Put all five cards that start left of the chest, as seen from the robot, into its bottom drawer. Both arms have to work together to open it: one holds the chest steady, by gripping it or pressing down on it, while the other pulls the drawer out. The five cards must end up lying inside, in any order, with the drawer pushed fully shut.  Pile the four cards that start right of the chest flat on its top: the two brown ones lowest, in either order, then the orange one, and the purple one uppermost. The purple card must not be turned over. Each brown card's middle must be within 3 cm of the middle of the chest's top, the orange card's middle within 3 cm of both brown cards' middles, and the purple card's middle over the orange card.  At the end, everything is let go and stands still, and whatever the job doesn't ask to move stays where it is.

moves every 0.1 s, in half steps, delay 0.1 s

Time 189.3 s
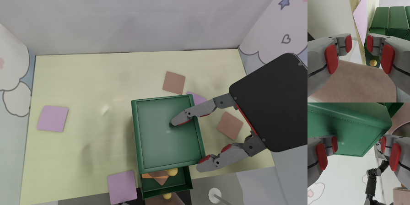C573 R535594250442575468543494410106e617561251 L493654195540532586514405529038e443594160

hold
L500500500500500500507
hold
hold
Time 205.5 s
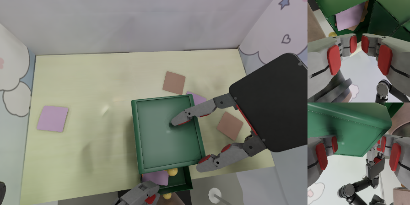C573 R535594250442575468543494410106e617561251 L516625216569556546491444583021e444561228

hold
hold
hold
hold
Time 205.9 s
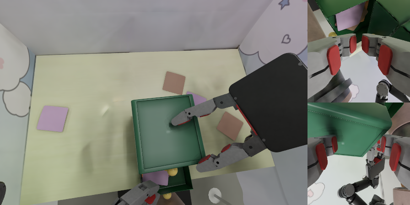C573 R535594250442575468543494410106e617561251 L516625216569556546491444583020e444561228

hold
hold
hold
hold
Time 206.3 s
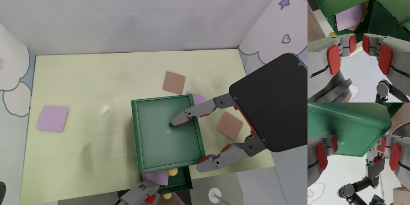C573 R535594250442575468543494410106e617561251 L516625216569556546491444583021e444561228

hold
hold
hold
hold
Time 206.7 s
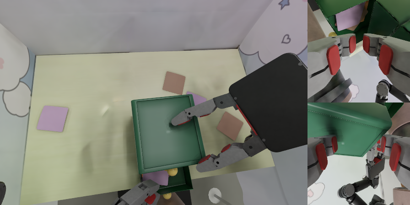C573 R535594250442575468543494410106e617561251 L516625216569556546491444583022e444561228

hold
hold
L488502501498490500517
L477502504496482500515
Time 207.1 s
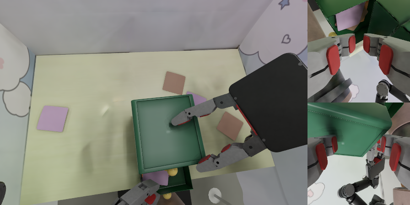C573 R535594250442575468543494410106e617561251 L515625216568556546490445583031e444563227

L459510506492470503500
L445514510491460507507
L438520513489454507500
L434526519487452507500e484566426
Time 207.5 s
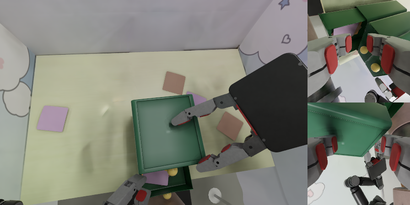C573 R535594250442575468543494410106e617561251 L505627219553560559471448580037e443577216

L437528525487452507500e483550438
L436530531487450507507
L440530536488450503500
L446528538488450499500
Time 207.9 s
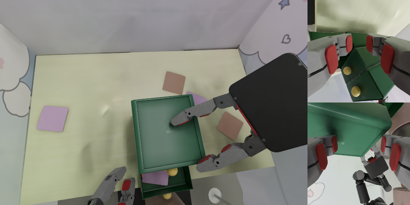C573 R535594250442575468543494410106e617561251 L491633226526568568445452569036e440587204

L447526543490450495505
L451524543491450491506e480512484
L451522543491450489500e477512487
L449522543491452487500
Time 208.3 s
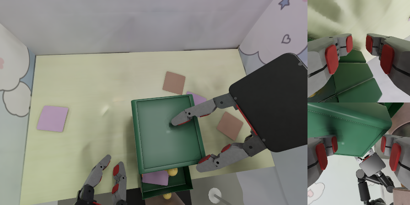C573 R535594250442575468543494410106e617561251 L480638235503573569420460546035e438590201

L448522549493452487508
L444520554493450487500
L429518561491452493500
L418518568488456499500
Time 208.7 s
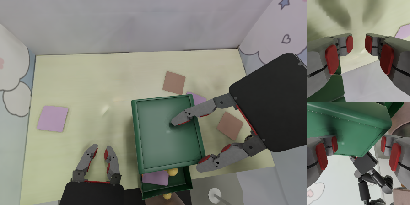C573 R535594250442575468543494410106e617561251 L467643246485577562406470515035e433589203

L406512566486474515506
L397506563483492530500
L404500554482506538500
L415494545481516542505
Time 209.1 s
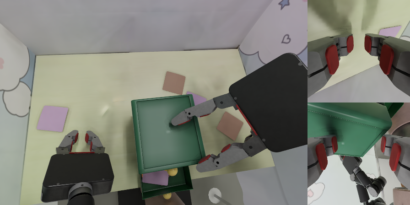C573 R535594250442575468543494410106e617561251 L447646259465580549410457506034e427584212

L424494536480518540506e487440565
L430492533480520540500e489434565
L430486533479522542500
L435488527478520540505
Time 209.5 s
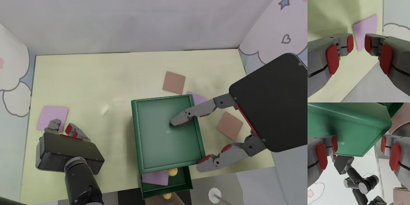C573 R535594250442575468543494410106e617561251 L431644266447573543430434527035e425573223

L433490523476518540506
L433488525476518540500e512450538
L427490528480504532500e516446538
L418488533487490529506
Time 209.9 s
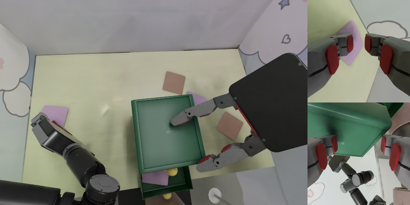C573 R535594250442575468543494410106e617561251 L416643271432563537456425549035e427565229

L447496522503474506506
L476502514520462486500e504466519
L493506507522462480500e500460520
L499502508522466480508
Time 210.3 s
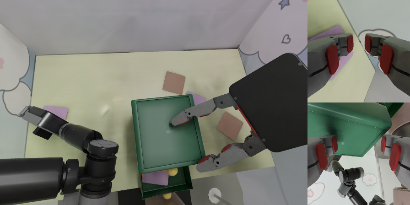C573 R535594250442575468543494410106e617561251 L406643275425562525448423536037e429559233

L502504502516476484500
L502504500509486489500
L502502500504494496500e503474510
L500500500502498500507e509476511
